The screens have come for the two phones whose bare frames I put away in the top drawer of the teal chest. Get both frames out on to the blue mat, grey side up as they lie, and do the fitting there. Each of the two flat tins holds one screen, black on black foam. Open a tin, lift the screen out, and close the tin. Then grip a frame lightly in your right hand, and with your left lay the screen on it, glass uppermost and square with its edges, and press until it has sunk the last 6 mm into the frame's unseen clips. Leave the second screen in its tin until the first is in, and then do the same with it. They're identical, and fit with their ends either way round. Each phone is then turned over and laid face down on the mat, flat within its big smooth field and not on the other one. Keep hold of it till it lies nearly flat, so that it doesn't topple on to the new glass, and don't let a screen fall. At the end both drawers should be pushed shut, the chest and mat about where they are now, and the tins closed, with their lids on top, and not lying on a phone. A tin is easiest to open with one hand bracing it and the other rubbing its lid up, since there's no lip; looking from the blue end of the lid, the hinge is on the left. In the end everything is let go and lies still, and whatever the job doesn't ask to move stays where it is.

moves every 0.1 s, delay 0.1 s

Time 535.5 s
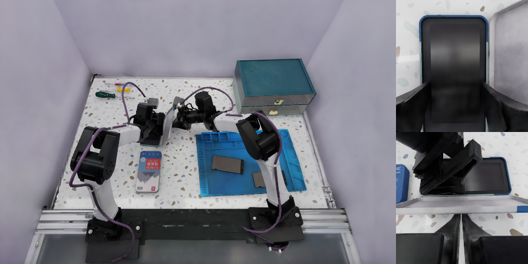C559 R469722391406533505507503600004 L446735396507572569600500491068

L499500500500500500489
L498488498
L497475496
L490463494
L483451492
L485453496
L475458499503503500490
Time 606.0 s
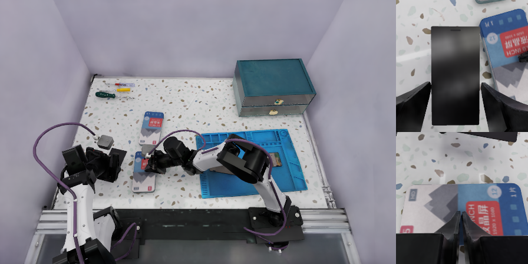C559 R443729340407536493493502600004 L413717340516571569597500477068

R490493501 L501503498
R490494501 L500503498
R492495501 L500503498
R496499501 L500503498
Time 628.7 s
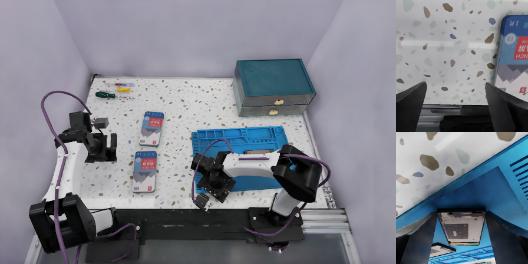C559 R523737328502600498416503555069 L408710342499594535600499504080

R502500500
hold
hold
hold
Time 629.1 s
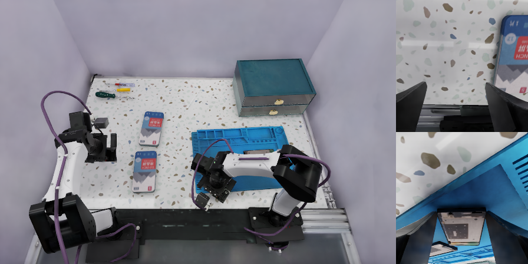C559 R523737329503600498417503555069 L408710343499594535600500504080

hold
R497497502500500501490
R493495505501500502490
R490492508502501503490
R488491510502501504490
R491495509
R494499508500500500490
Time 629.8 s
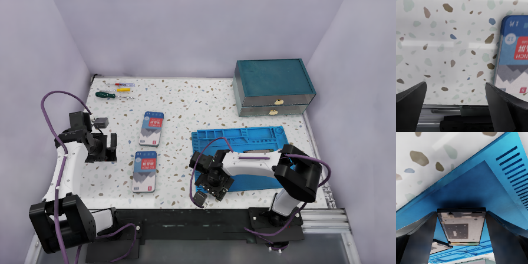C559 R520734330499600500417499556069 L408710343499594535600500504080

R498505505499499498490
R501508504498499496490
R503508503498499496490
R502504503499499497490
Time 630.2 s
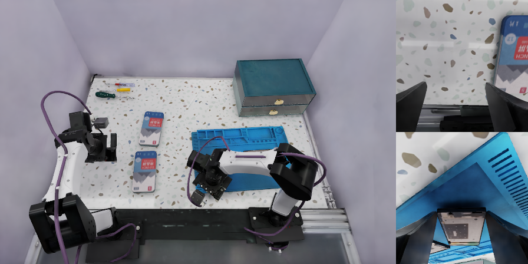C559 R519736331502600499417502556069 L408710343499594535600500504080

R501502503
R501500503
R501501503
R501501503
R501501503
R501500503
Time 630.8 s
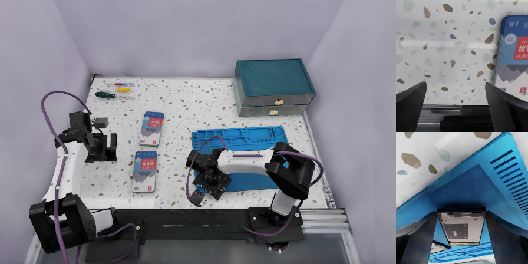C559 R519736331503600499417503556069 L408710343499594535600500504080

R501500502
hold
hold
hold
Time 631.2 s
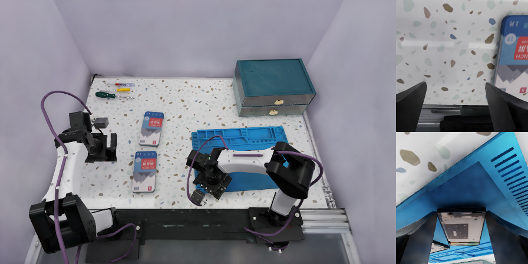C559 R520736332503600499416503555069 L408710343499594535600500504080

hold
R500502500
R500505500499500499490
R500505500
R500504500
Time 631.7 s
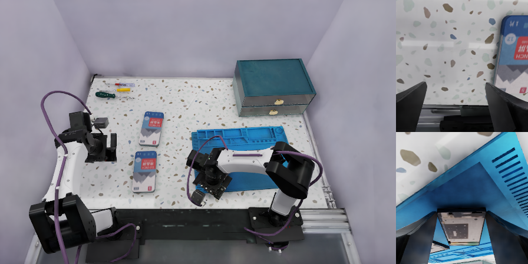C559 R520737332504600498416505555069 L408710343499594535600500504080

hold
hold
hold
hold
R504500498499500499515
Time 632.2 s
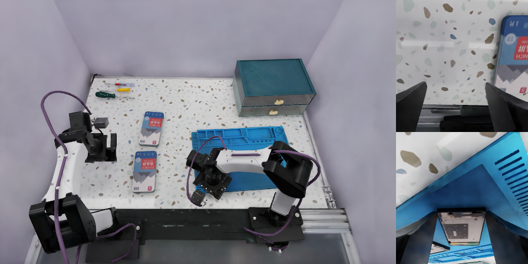C559 R520737332505600498416505554069 L408710343499594535600500504080

R509499495498500496515
R510489495498500496513
R510480495498500496500
R503469498499503500500
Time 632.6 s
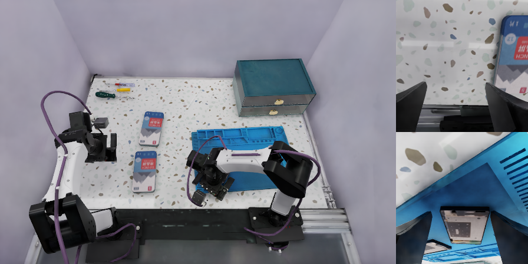C559 R522736331508600496417509554083 L408710343499594535600500504080

R498462500500505504500
R512466503500514506500
R529475503498521507500
R549487502496529506500
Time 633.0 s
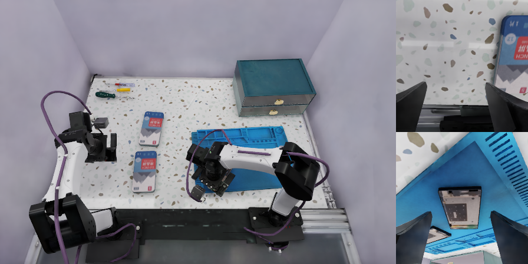C559 R522726334501600499421502561083 L408710343499594535600500504080

R561497499494533505500
R564504496493534505500
R562505496492534506500
R559505497493534507500
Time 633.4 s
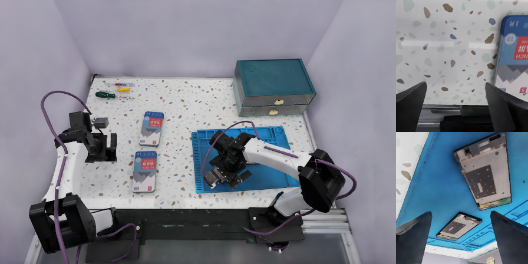C559 R542724338495600497446500584083 L408710343499594535600500504080

R556504498493534508500
R554505498494534509500
R553506499495533510500
R551507504498532510500
